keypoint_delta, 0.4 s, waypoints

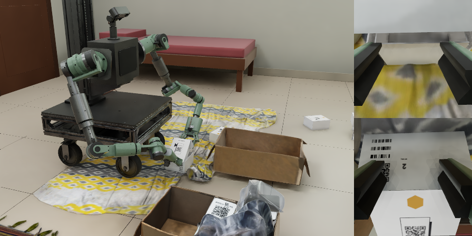R -17 920 1760, 28 71 65, -92 0 40, 50. L 65 890 1930, -28 69 -67, -92 1 40, 51. Camera 987, 0 34 94, 100 0 0

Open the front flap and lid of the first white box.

R499500502495499504503499500 L490452470511517513503517518
